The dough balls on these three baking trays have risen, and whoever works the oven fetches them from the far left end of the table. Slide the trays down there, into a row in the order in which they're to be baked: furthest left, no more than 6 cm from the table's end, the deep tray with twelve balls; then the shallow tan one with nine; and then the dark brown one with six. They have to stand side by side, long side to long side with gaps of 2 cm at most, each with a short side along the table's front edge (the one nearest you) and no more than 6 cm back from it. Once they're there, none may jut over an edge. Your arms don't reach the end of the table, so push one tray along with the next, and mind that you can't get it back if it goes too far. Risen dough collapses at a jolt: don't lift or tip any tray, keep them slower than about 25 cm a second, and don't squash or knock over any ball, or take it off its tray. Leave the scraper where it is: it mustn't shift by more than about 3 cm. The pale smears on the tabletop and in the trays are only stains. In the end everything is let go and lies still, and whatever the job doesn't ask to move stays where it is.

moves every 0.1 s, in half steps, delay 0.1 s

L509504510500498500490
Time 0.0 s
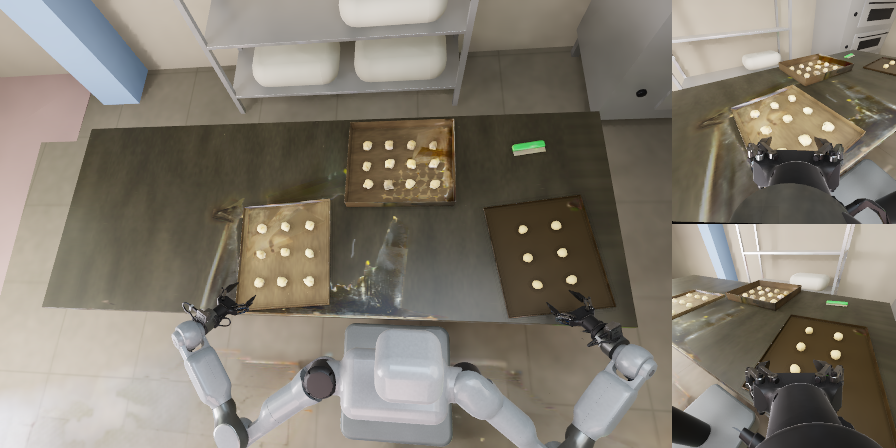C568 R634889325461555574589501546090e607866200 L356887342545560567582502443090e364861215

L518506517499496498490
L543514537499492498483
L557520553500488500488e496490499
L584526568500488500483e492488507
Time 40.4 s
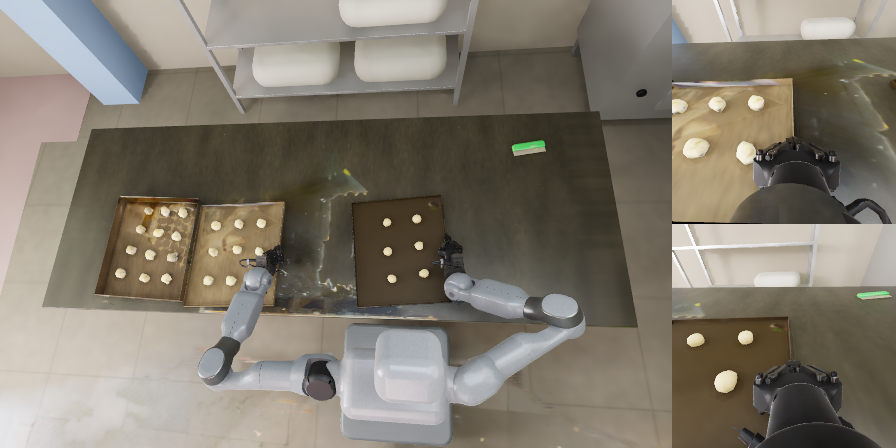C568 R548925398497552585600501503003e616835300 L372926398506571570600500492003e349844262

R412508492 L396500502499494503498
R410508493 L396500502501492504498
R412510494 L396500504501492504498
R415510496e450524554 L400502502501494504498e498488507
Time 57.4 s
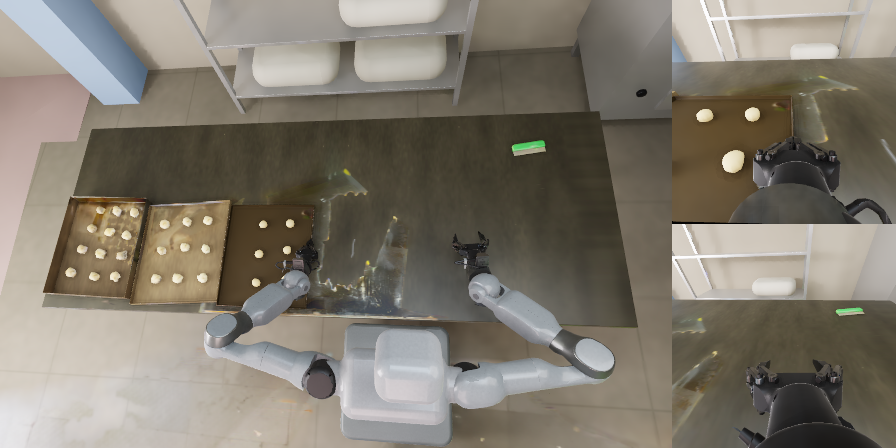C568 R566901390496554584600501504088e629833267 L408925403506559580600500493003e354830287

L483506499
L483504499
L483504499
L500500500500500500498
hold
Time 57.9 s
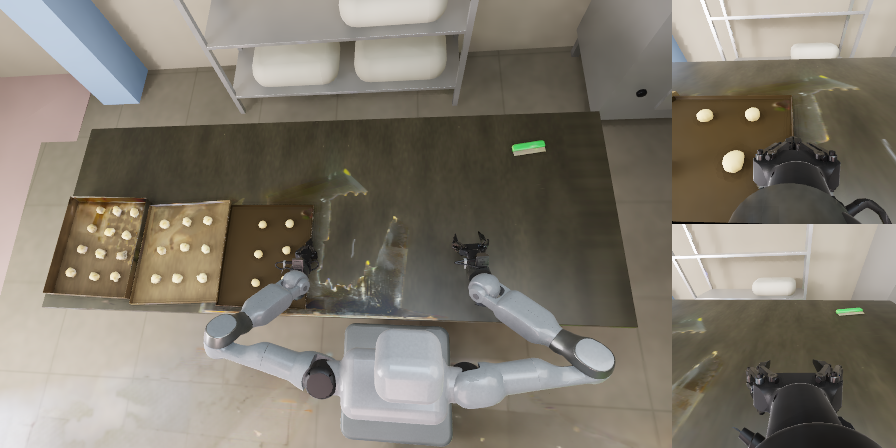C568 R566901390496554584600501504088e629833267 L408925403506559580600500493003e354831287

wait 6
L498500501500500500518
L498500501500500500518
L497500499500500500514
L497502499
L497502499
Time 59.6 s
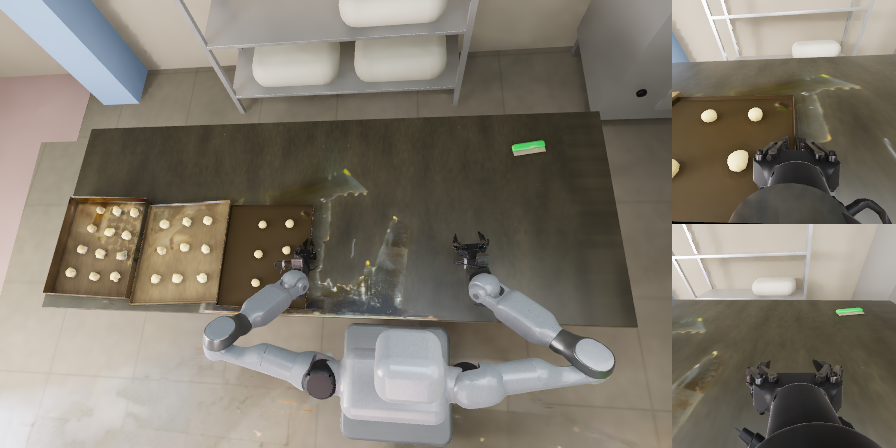C568 R566900390496554584600501504088e629833267 L406923401504561579600502493019e353831284

L530400482505500496539
L545402463505500496539
L559424448503504497540
L562436445506504498540
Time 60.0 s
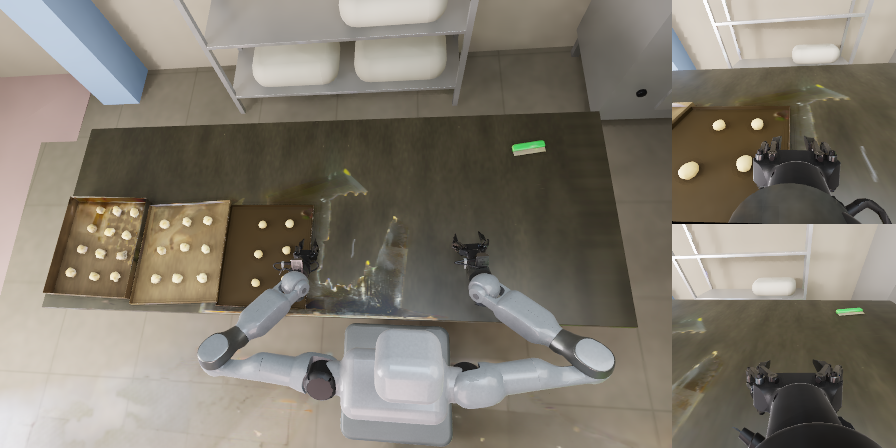C568 R566900390496554584600501504088e629833267 L411907395504561579600502494054e350835272

L549458455504502499529
L536472470503502497516
L517482488504502499505
L508488499
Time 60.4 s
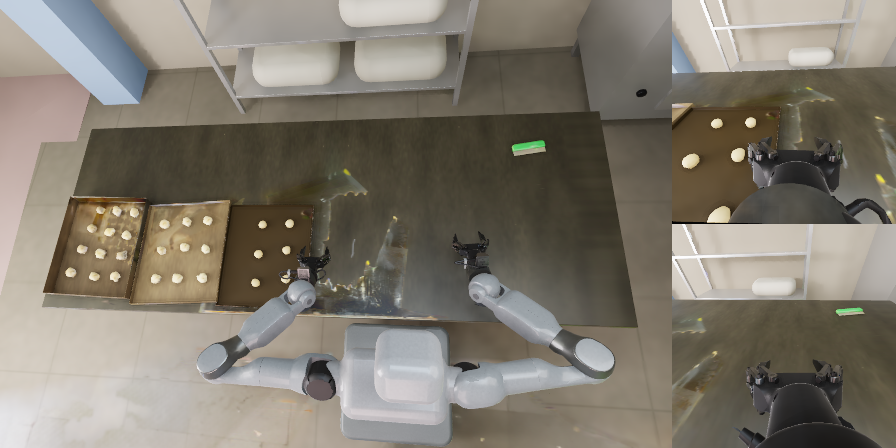C568 R566900390496554584600501504088e629833267 L418901386505561579600501493088e349839267

L504488505
L504488505
L504488505
L504488505
L503492503
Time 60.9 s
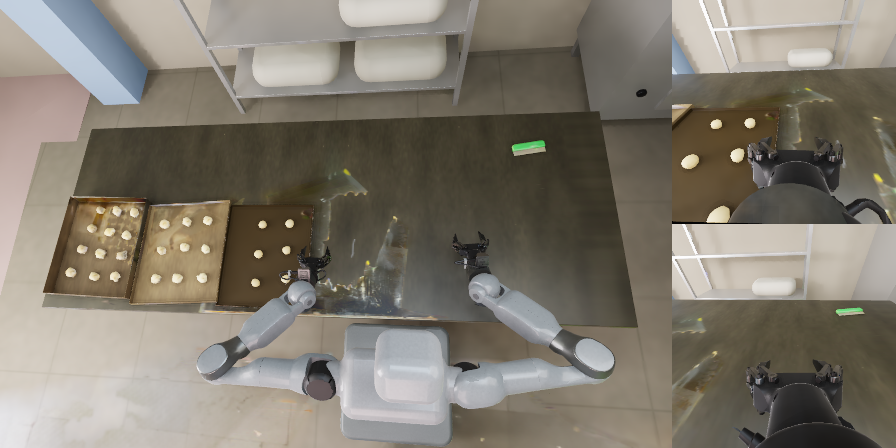C568 R566900390496554584600501504088e629833267 L419900386505560580600501493089e349839266

L503496501
hold
hold
hold
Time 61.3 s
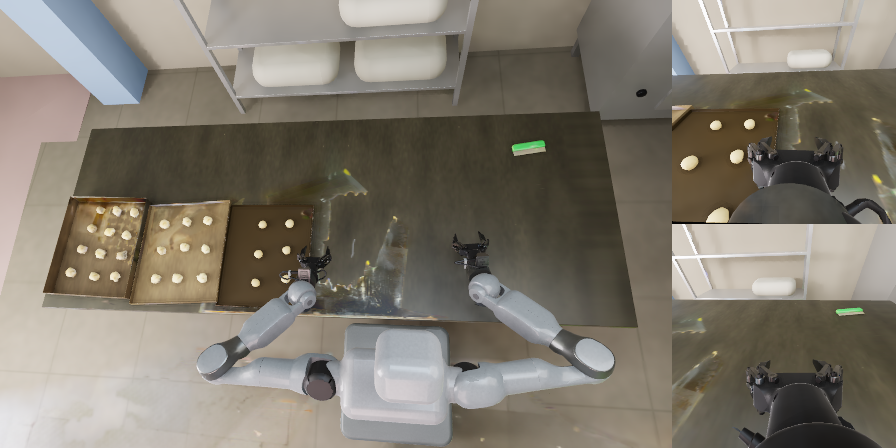C568 R566900390496554584600501504088e629833267 L419900387505559580600501493089e349839267

hold
hold
hold
hold
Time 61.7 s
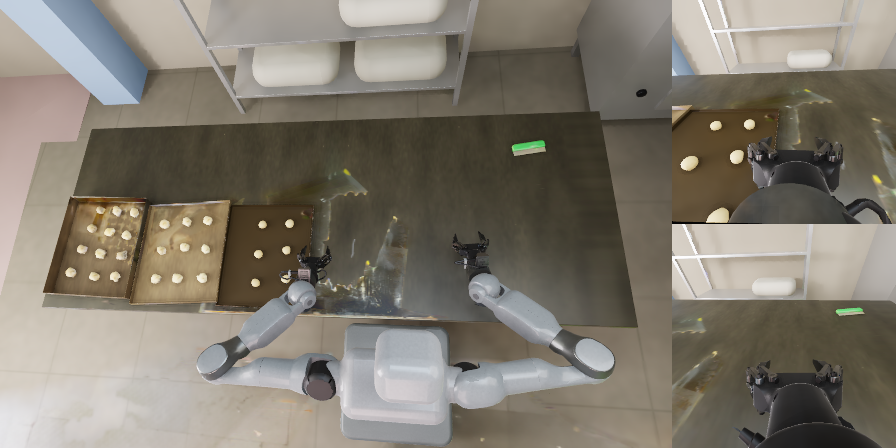C568 R566900390496554584600501504088e629833267 L419900387505559580600501493089e349839267

hold
hold
hold
hold
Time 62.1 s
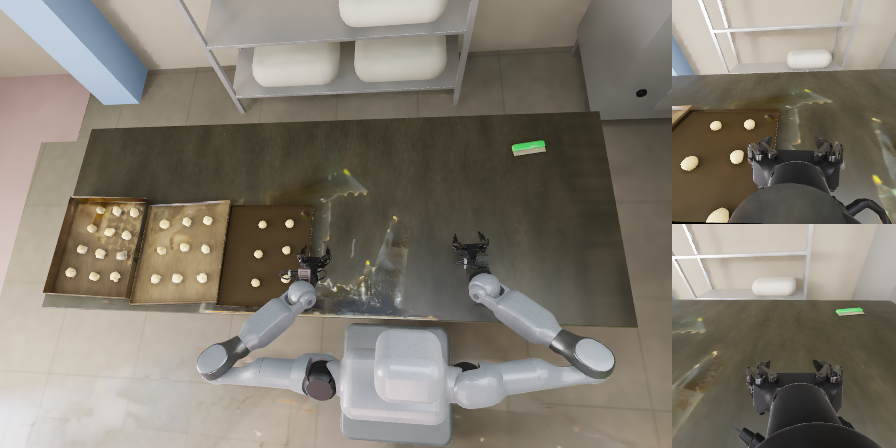C568 R566900390496554584600501504088e629833267 L419900387505559580600501493089e349839267

hold
hold
hold
hold
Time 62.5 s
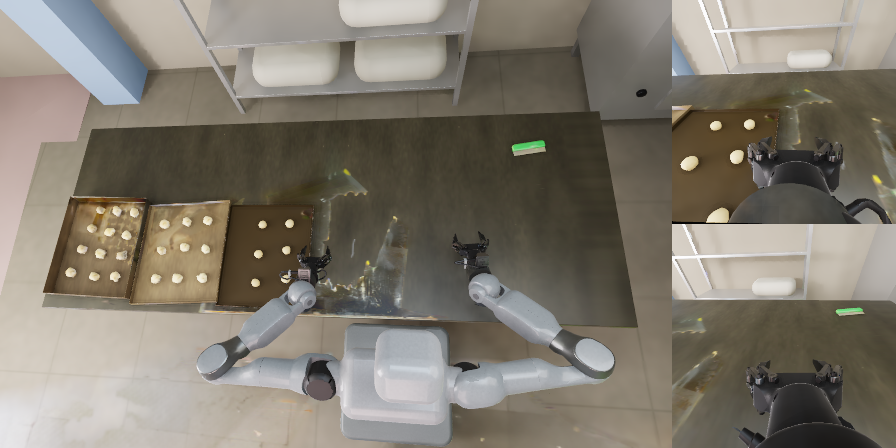C568 R566900390496554584600501504088e629833267 L419900387505559580600501493089e349839267

done
